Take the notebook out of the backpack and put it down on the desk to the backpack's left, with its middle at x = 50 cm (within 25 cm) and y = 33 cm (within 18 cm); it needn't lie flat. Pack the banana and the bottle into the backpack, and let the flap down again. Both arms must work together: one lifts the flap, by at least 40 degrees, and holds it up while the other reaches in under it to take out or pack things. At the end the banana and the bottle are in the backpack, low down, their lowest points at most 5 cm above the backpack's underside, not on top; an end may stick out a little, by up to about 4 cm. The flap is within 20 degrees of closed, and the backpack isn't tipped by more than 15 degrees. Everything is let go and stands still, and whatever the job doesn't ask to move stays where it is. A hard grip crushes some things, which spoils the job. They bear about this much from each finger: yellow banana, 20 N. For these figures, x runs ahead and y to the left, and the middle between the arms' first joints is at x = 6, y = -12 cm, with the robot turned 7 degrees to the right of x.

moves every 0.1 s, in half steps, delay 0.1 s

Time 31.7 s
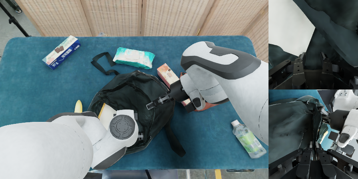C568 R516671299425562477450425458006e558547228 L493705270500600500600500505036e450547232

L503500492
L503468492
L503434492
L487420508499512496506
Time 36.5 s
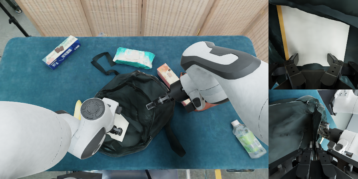C568 R516671299425562477450425458006e558547228 L471708281499600498594500465070e446547237

L510508502
L531508499504504499500
L549506496504510499500
L568506493504516499500
L583506488504520499500
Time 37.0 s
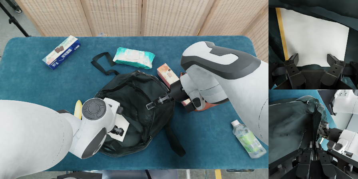C568 R516671299425562477450425458006e558547228 L473707282500600499592500461070e447548237

L588506484502522498500
L588506482502522500500
L576506482500518500500
L563506484500516500500
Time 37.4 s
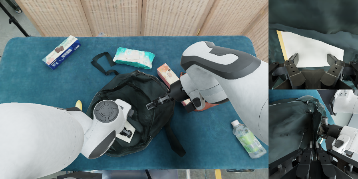C568 R516671299425562477450425458006e558547228 L484707281500600500587500450070e450548237

L545508485500510500500
L531510487
L522510488
L518512487
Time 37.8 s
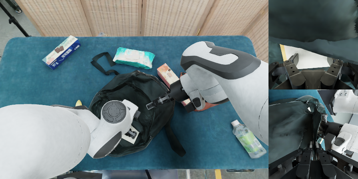C568 R516671299425562477450425458006e558547228 L487707281500600500585500448070e451548237

L518484487
L518458487
L501434496497500493472
L480412509494498485472
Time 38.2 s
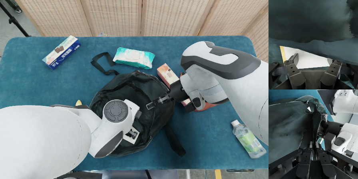C568 R516671299425562477450425457006e558547228 L489705280500600498585499448066e449547234

L454416523492498476476
L441428527490500472485
L438446522490500474494
L454466509495500483500
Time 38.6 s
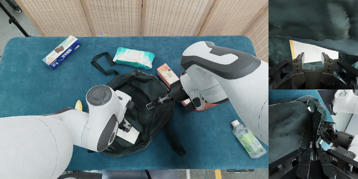C568 R516671299425562477450425457006e558547228 L482695285512599491585484450042e443545227

L465474504496500485500
L473478502496500487500
L476480500496500487500
L477480504498500489500
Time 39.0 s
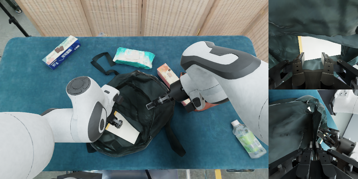C568 R516671299425562477450425457006e558547228 L477693286519597487584477451042e439544225

L483480507498500489500
L487480508498500489500
L487480508498500489500
L487480508497500491500
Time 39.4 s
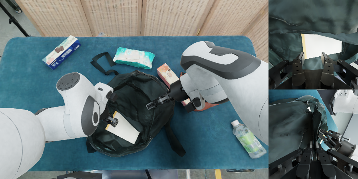C568 R516671299425562477450425457006e558547228 L474692287523596485583472452042e437544225

L489482504499500492500
L493484503
L498486500
L501488496
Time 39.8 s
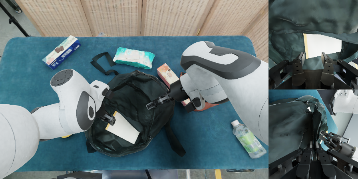C568 R516671299425562477450425457006e558547228 L472691288526595483582469452042e436544225

L503488496
L503488496
L501490496
L499492496
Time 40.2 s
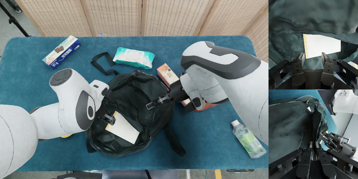C568 R516671299425562477450425457006e558547228 L473690289527595484582469452042e436544224

L497496493
L497500493
L495502493
L497504495
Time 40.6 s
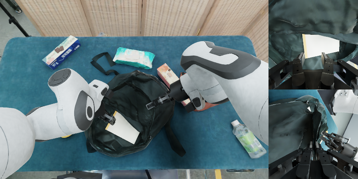C568 R516671299425562477450425458006e558547228 L473690288527595484582469451042e435543223

hold
hold
L499502504
L499500504
